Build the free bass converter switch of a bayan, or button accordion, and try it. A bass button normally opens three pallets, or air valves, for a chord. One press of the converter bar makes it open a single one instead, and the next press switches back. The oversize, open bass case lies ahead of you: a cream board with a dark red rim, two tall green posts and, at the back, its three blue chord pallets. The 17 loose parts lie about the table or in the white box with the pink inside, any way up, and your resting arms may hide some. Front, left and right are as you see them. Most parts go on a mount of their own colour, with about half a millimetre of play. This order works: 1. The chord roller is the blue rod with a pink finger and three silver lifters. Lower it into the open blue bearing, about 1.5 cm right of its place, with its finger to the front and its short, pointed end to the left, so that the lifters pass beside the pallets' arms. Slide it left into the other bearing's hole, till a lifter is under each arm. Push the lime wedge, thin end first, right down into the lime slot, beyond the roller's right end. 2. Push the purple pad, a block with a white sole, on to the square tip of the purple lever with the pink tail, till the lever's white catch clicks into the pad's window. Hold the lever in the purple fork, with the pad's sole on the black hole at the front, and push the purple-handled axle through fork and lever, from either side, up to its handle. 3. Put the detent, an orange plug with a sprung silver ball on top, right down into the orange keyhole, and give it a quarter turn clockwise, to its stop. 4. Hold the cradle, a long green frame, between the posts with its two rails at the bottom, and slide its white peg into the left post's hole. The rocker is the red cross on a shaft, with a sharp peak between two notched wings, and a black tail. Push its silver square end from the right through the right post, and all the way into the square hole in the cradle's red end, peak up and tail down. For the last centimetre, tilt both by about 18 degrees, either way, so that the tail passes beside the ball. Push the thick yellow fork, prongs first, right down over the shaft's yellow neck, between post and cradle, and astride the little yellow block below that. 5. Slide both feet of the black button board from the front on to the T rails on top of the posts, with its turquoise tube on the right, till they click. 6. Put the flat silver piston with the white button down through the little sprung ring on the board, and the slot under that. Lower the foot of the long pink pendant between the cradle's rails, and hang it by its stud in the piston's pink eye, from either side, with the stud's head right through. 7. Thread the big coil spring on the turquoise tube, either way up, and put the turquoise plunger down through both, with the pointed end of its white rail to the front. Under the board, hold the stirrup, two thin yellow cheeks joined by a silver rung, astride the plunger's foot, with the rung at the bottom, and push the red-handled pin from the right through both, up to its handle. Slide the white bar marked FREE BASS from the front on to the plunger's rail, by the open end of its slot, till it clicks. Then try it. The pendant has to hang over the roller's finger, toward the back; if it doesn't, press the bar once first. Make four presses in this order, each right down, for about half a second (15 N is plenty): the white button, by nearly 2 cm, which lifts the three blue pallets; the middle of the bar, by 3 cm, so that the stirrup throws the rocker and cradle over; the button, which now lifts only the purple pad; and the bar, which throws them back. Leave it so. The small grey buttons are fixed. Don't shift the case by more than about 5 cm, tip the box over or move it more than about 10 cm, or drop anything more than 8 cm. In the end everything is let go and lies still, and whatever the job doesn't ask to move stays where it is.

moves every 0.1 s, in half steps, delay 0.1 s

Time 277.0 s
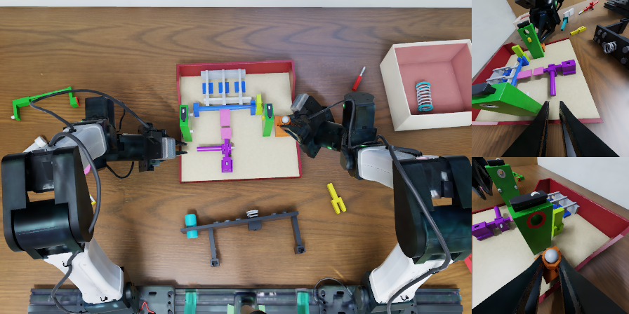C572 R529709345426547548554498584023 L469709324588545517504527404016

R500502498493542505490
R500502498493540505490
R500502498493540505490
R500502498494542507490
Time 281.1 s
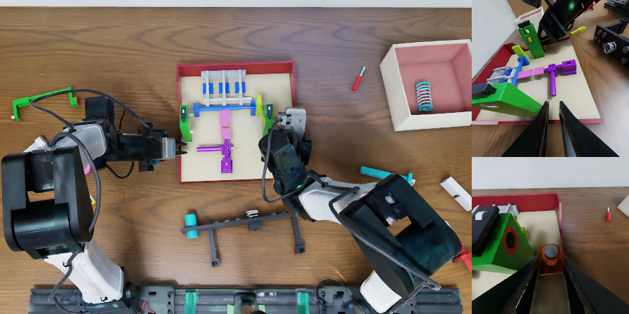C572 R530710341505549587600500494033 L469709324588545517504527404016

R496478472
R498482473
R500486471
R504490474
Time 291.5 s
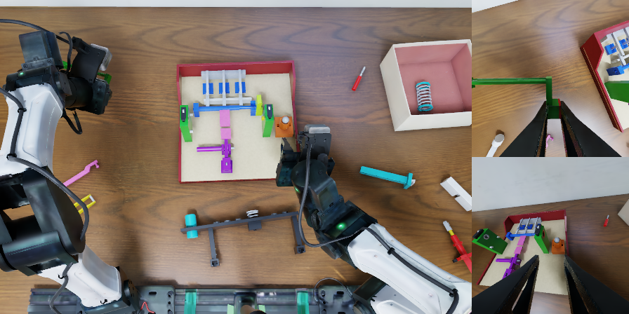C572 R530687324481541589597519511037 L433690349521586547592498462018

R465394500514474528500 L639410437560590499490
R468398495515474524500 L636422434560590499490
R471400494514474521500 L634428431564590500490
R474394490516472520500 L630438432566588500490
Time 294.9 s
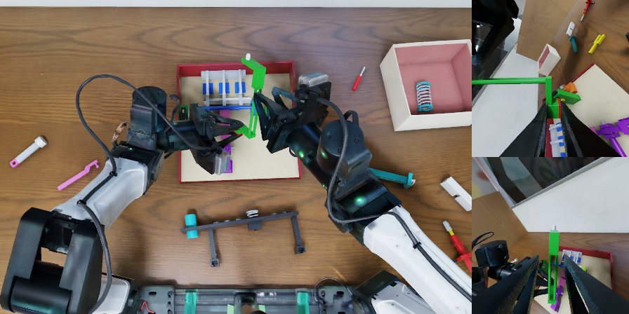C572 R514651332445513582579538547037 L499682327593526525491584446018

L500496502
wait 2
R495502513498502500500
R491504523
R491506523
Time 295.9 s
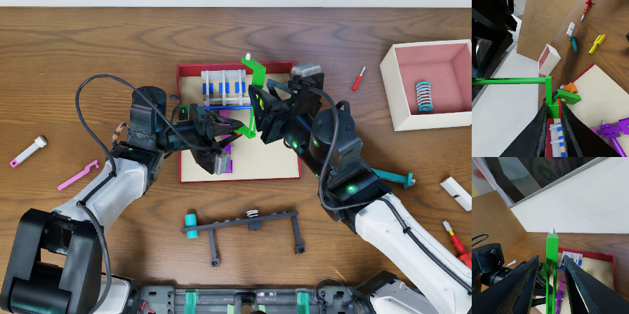C572 R511652337445514582580538546037 L499682327593525525491584446018

R491504514
R491504512
R494504507
hold
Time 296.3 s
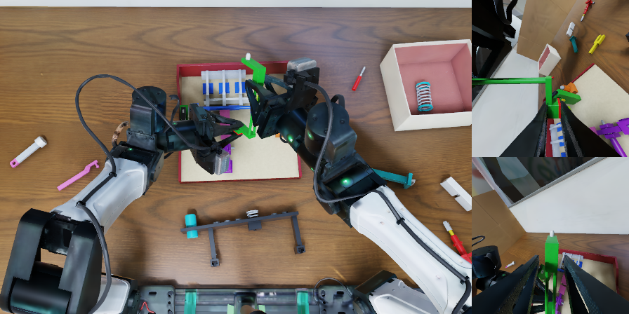C572 R510652339445515582580538546037 L499682327593525525491584446018

hold
hold
hold
R500500500500502502463
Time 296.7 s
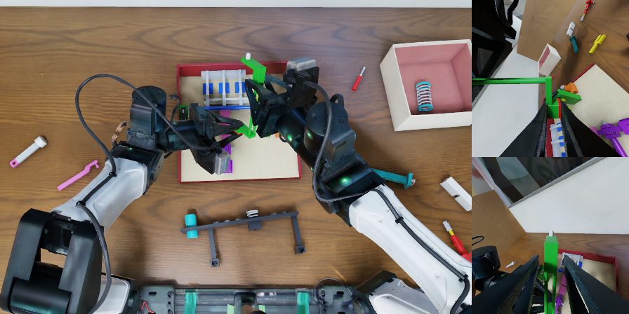C572 R510652340446515583580538546037 L499682327593525525491584447018

R500500500500500502463
R500502498500500502485
R500502498500500500485
R500502498500500500485
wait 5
R502504500
R502504498
R500504498
R500504498
R500504498
R500504498
R500504498
R500504498
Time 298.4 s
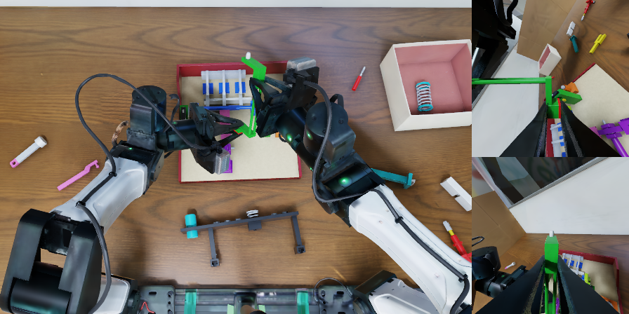C572 R510652340446514583580538546016 L499682327593525525491584447018

R502504500 L500502500500500500515
R502504500 L500502500500500500515
R500504498 L500502500500500500512
hold
hold
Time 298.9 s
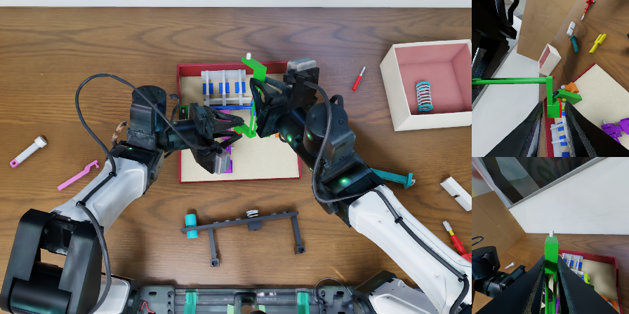C572 R510652340446514583580538546016 L499682327593525525491584447031

hold
L482498496
L462494494
L438484484
L421476478
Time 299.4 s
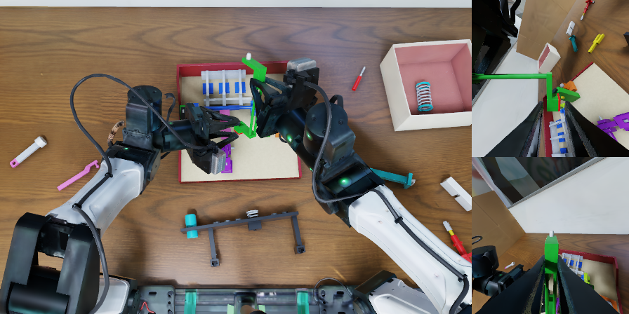C572 R510652340446514583580538545016 L496682327593527526491583445031

R509494488502498498490 L454466486479500491506
R518488475505496497490 L490456498458496485506
R523480460507494495490 L513452507435492479500
R527472453512492492490 L512454509417486477500
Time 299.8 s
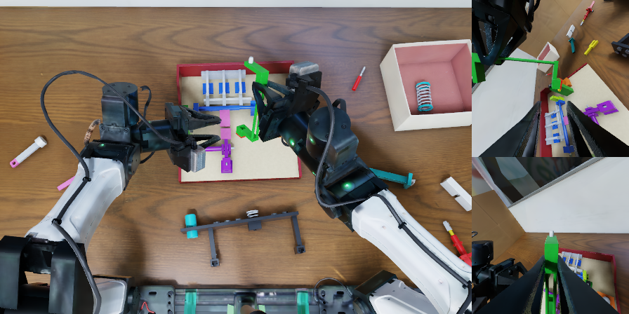C572 R512652337446514583580538546016 L489677325593528525495575434037

R533476444514490491490 L512458509409484478500
R535478436517486487490 L513464507402482478500
R535484426520484486490 L515468505400482480500
R534484419524482485490 L516470503398482481500
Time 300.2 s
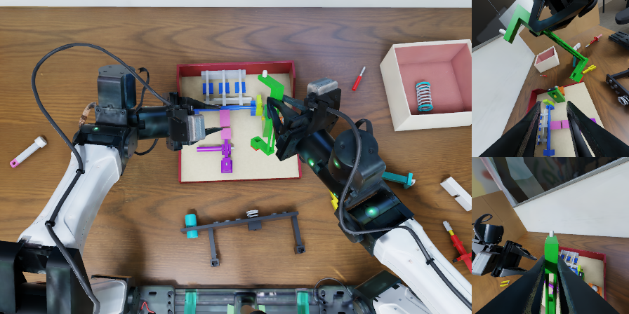C572 R518648327444511582580532551016 L490669325593529522509542410037

R529488414533476479490 L518468502400482482500
R526488411543472475490 L518466500402482482500
R515486415556466467490 L519464498399482484500
R503484421565462463490 L519464498399482484500
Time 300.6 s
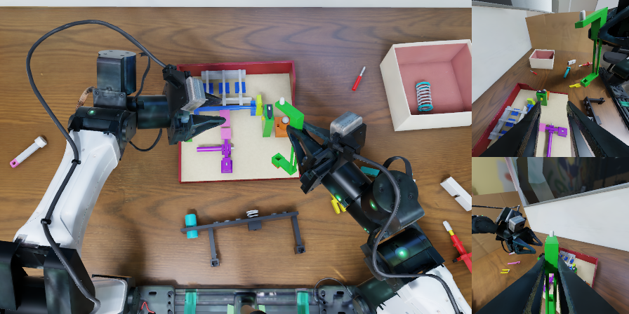C572 R525645314437500578577516562016 L492661324593531518520494402037

R490482432573462459490 L519464496401482484500
R483482437575462455490 L518464494401482486500
R480482442577466456490 L518464492398480488500
R477484446579468456490 L518462494400480488500
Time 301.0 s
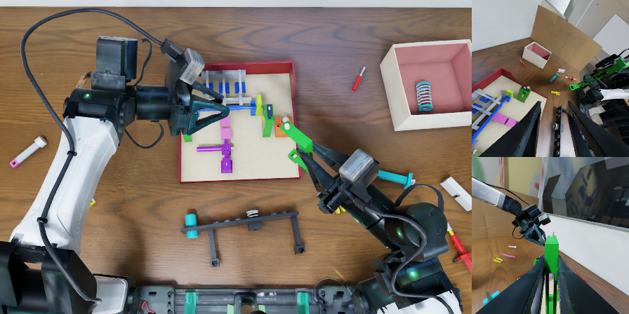C572 R526638304425484564566478571016 L493653323594533512529449419037

R473490455580472454490 L516462491400480488500
R471496463580474454490 L517462489400480490500
R456500486579478456490 L517462487399480492500
R442502504579480460490 L517462487399480492500
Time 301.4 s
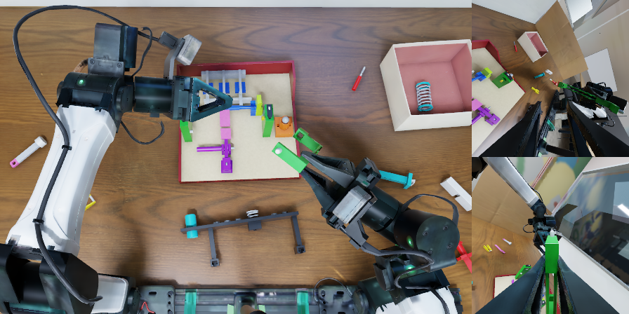C572 R523632297414474544549436558016 L495644322594534507534417456037

R426508529567484468490 L518462485401480492500
R417498541561488475490 L518464485401480494500
R421488540553492483490 L529482490427486496500
R430488538545496490490 L540500497454492496500
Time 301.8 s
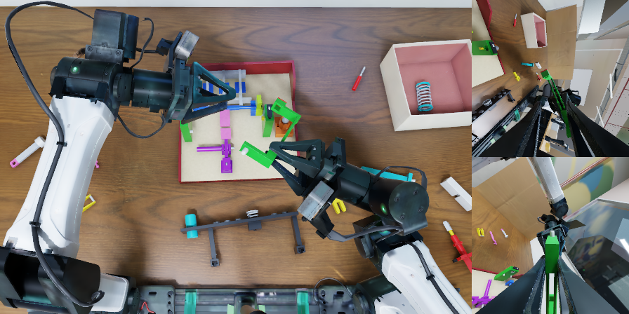C572 R511635303407477528533414540016 L497635321594534502534406501037

R442486532540500495490 L537512498470496497500
R448490533531502497490 L526522493473498500500
R468488526523504499490 L512524492479498502500
R484482517516506500490 L508520493485498503500
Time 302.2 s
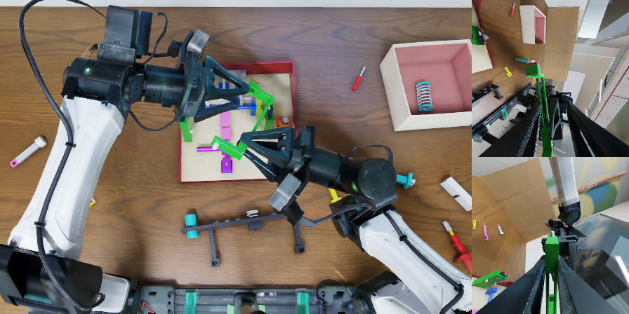C572 R501637306405477520528408527016 L502633322595532501531406512037

R493478511512504503490 L506520493487500501500
R494476509510504502490 L506518493491500502500
R494478509508502502490 L506518493491500502500
R494478509508502502490 L506518493491500502500
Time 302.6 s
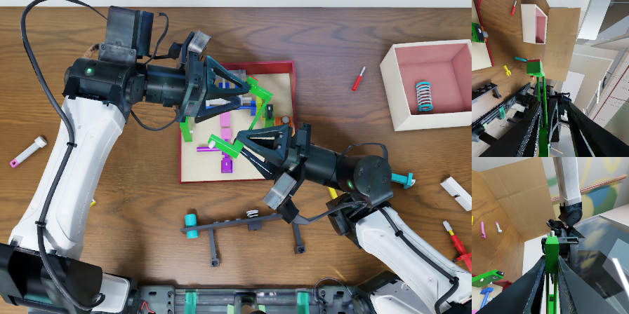C572 R501637307405477521528407523016 L502634322595532500531406515037

R494486509 L503514495
R496496507 L500508498
R499500504
hold
